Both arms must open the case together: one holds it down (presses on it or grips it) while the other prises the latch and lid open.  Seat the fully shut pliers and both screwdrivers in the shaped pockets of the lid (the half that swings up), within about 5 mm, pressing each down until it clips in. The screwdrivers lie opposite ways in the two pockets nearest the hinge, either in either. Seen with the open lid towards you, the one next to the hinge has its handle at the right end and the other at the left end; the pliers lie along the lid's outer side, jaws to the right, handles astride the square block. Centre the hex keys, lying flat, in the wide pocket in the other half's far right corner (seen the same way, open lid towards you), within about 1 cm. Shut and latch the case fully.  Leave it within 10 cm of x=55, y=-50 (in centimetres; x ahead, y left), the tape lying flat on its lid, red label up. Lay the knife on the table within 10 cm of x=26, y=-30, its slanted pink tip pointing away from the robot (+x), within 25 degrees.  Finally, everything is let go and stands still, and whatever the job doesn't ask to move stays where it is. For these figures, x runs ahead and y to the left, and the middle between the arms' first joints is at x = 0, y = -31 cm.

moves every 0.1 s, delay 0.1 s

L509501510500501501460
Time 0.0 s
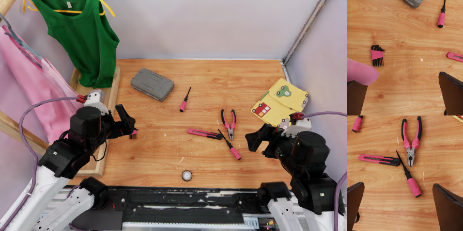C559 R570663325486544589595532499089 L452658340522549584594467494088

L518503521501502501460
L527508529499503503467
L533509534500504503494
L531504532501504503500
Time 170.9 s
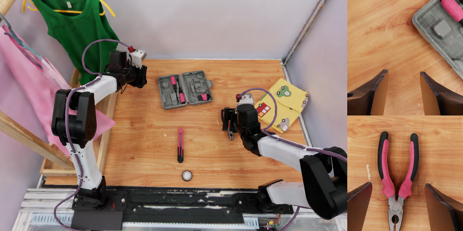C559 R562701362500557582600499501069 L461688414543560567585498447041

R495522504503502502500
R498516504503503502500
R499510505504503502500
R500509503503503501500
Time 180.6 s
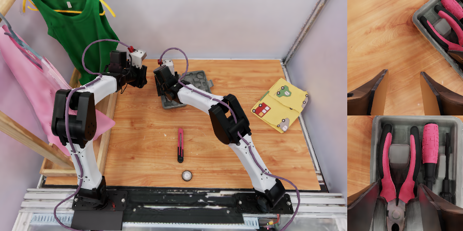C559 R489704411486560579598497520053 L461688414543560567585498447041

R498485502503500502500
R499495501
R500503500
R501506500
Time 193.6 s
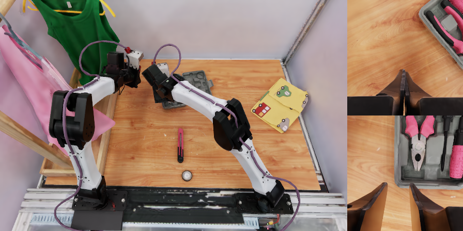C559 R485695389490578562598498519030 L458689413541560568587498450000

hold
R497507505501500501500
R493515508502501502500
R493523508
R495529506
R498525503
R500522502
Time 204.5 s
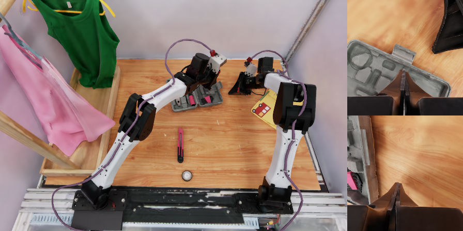C559 R567710407447570548583555511000 L547691410572549550558498419000

R519490524504500475500 L449490506499499506500
R508493526504499476500 L443480507503498502500
R495496525503497480500 L444483505505497500500
R482498521503495484500 L451488508506497498500
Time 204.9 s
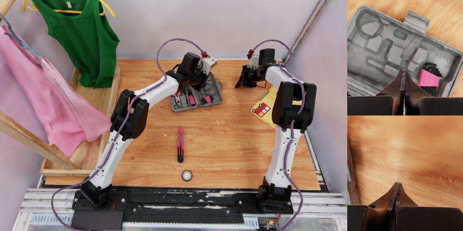C559 R575708415465577553593535511000 L533693408567557547559496419000

R484497513501495490500 L469504508506498499500
R492496506501497494500 L483521506504499500500
R500495502500498496500 L494527506502500501500
R502494501500499497500 L498527505
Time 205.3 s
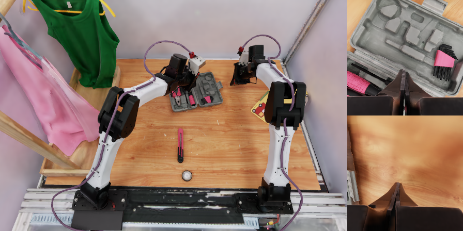C559 R570708420471579553596526514000 L524694408567555550561497421000

R501494501 L501528506501500502500
R501493501 L500538504499500503500
R500494502 L497540502497499504500
R500497500 L495539502496499505500
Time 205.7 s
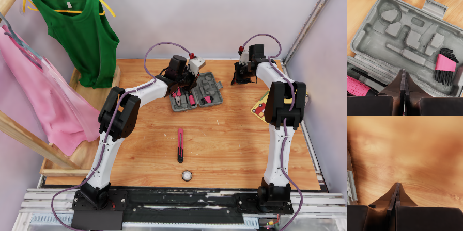C559 R571708420472580553596524514000 L525695410569552551560498420000

R499498500 L494533501497499505500
L495526502498499504500
L495525502498499504500
L495525502498499504500
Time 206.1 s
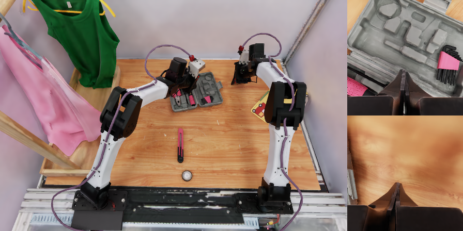C559 R571707420472580553596523515000 L525697409568553550560498420000

L495524502498499504500
L495518502498499503500
L496507502
L497498502
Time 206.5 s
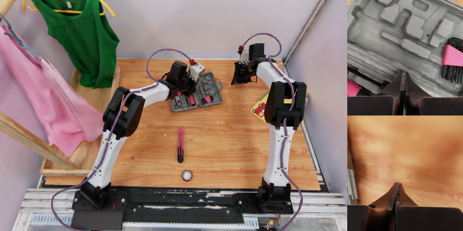C559 R571707420472580553596523515000 L524704409567556549560497420000

L498498501
L499499501
hold
hold
hold
L499498501
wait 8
L498491497499500501500
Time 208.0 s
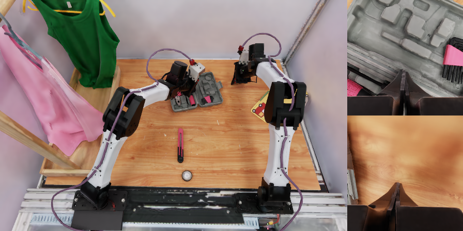C559 R571707420472580553596523515000 L524704409567556549560498420000

L497483495497500502500
L500469497499500501500
L503455499501500499500
L517453492505507496540
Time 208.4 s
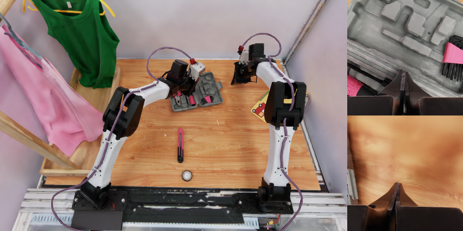C559 R571707420472580553596523515000 L523703409564560547561497421000

L529452485508513492540
L531455485509514491538
L539460479509516490508
L540463479509516490500
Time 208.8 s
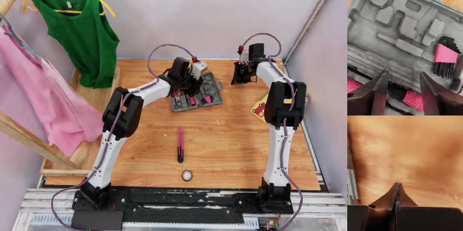C559 R571707420472580553596523515000 L526700406567559544557497418042

L538464482509515489500
L531465487509512490500
L524472491508510491500
L518478494507507492500
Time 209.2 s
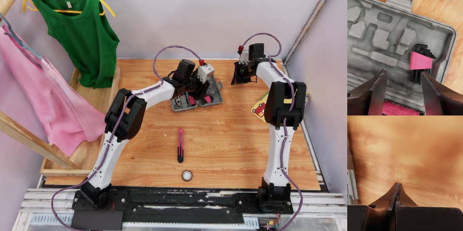C559 R571707420472580553596523515000 L533698401573557538548497413044

L516482494506506493500
L515486493505506494500
L515491491504506494500
L514494490503506495500
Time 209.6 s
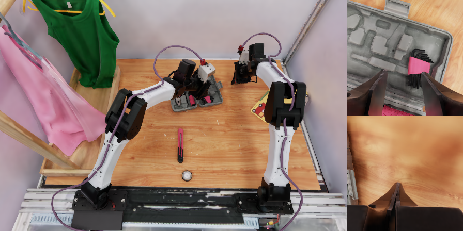C559 R571707420472580553596523515000 L535697402575554539547498412044

L513497490502506495500
L512500490502506496500
L511500490502506496500
L510500490502505496500
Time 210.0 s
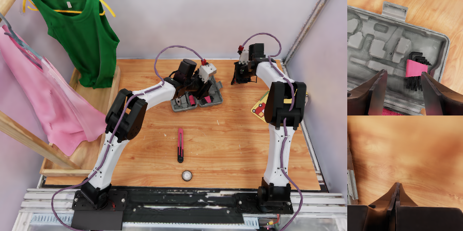C559 R571707420472580553596523515000 L536696401576553538546499411044

L510501490501505496500
L510501490501505497500
L510499491501505497500
L509499492501504497500
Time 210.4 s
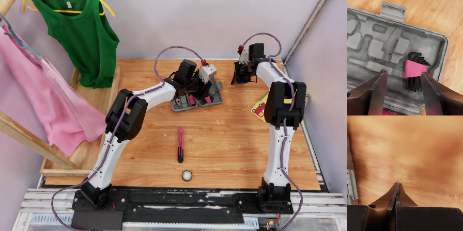C559 R571707420472580553596523515000 L536697401576552538545498411044

L506499494501503498500
L502498498
L500497501
L499496503
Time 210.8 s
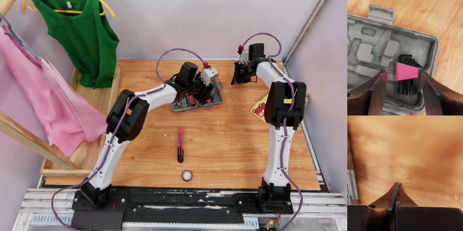C559 R571707420472580553596523515000 L539698398579551535542498409044

L498497502
L498497502
L498498502
L498498502
L498498502
L498498502
L499498501
L500498501
L500498500
L499498501
L499498501
L500498501
hold
L500498500
L500498501
R493497494500498512500 L496503497501503500471
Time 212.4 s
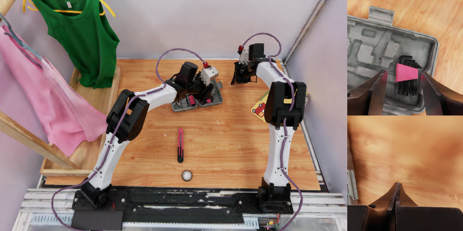C559 R571707420472580553596523515000 L539697398579551535542498409044

R485494488499496523500 L493508494501507500471
R484495480498496530500 L492513493501507500479
R488496473495497532500 L492516494500506500500
R497494475495501528500 L494515499501503499500
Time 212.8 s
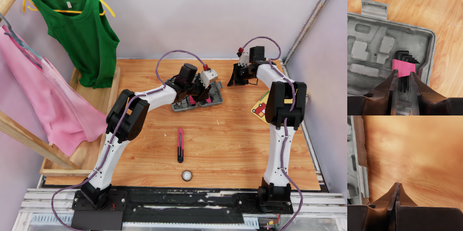C559 R566711415455575549589542517000 L537701396579553531538498407016

R501487481497503525500 L497514501502502498500
R493484485500503517500 L498519500501502498500
R483485485500501512500 L497526498499502499500
R476487484500500507500 L497524498
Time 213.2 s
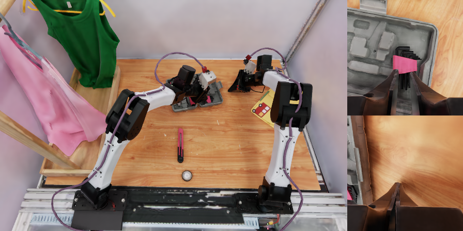C559 R566712411445568549581558512000 L537702396580551532537500407016

R470488484500498505500 L497523498
R475488486500497503500 L496524498
R483488490500498503500 L496525498497501501500
R494488494 L496524497497501501500
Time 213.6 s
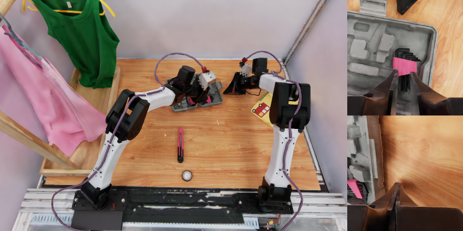C559 R559712409442567547579560513000 L537702397581550531536500407016

R500488495 L496519498497501501500
R501488495 L498510498
R501488494 L499504498
R501489495 L500503497
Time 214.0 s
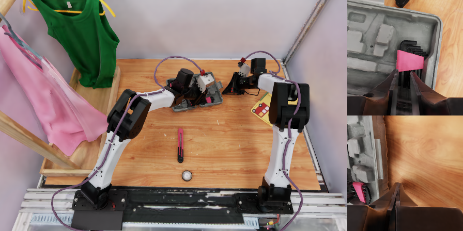C559 R559712408442566547579560513000 L536707397581550530535499407016

R500490497 L500503497
R499494499 L500503498
L500503498
R500503498 L500503498
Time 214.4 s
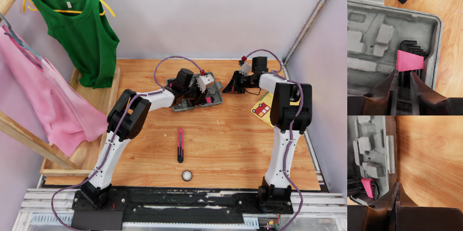C559 R558708407441565548578561514000 L536707397581550530535498406016

R501504499 L500503498
R501504499 L500503498
R501503500 L500503498
R501503500 L500503498
R501503500 L500503498
R501503500 L499503498
R501503500 L499503499
R501503500 L499502499
R501503500 L499503499
R501503500 L500502499
R500502500 L499503499
R500502500 L499502499
R500502500 L499502499
R500502500 L499502499
R500502500 L502501499499499501495
R500502500 L505501500498499502495
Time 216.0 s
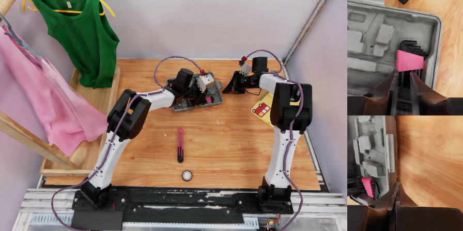C559 R558708407440565547578561514000 L536707397581550530535499406016

R500502500 L509501501
R500502500 L512501502
R500502500 L515501502
R500502500 L515500502
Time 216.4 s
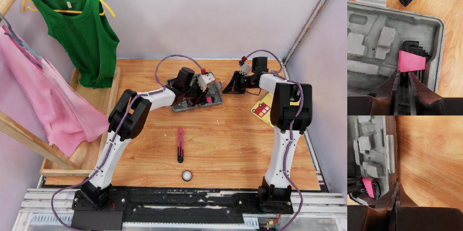C559 R558708407440565547578561514000 L537707398581551529535498406012

L513500501
L512500501
L512499502501498500500
L514498503
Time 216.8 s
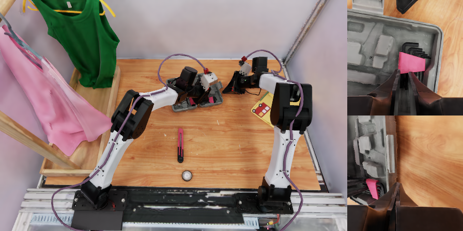C559 R558708407440565547578561514000 L540707398581552528535497406012

L513498502
L510498502
L507498501
L506498501
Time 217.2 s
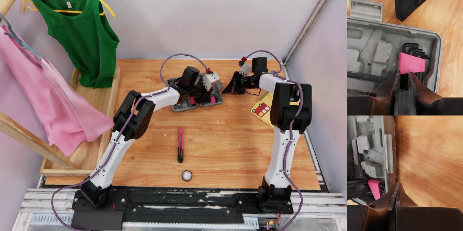C559 R558709407440565547578562513000 L542707398581551528534497406012

L506498501
L506498501
L506498501
L504498501
